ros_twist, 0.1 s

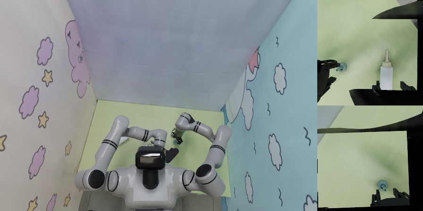R 306 -168 70, 0 0 -100, -86 -50 0, 41. L 207 -32 85, 3 4 -100, -73 69 0, 61. Camera -95 -13 1316, 47 -2 -88, -1 -100 2

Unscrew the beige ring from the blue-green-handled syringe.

right_twist: {linear: {x: 0.001, y: -0.001, z: 0.008}, angular: {x: 0.00, y: 0.00, z: 0.00}}
right_gripper: {position: 0.042}
left_twist: {linear: {x: -0.007, y: -0.010, z: -0.002}, angular: {x: 0.00, y: 0.00, z: 0.00}}
left_gripper: {position: 0.062}
